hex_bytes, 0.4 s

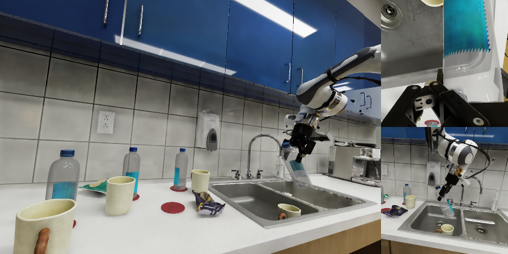R 451 65 688, -40 91 -11, 21 -2 -98, 67. Camera 271, -1 -6 100, 100 -8 0

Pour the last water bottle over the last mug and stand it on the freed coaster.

BCE7008DB80B9E3817AEF
